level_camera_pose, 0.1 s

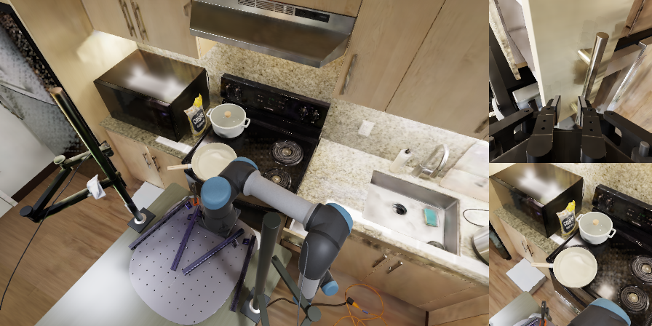R 332 1479 535, -23 49 84, -20 82 -53, 23. Camera 1446, 0 79 61, 100 0 0
R583870384477549584480582447023

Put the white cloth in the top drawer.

R574847396448559562492569428023
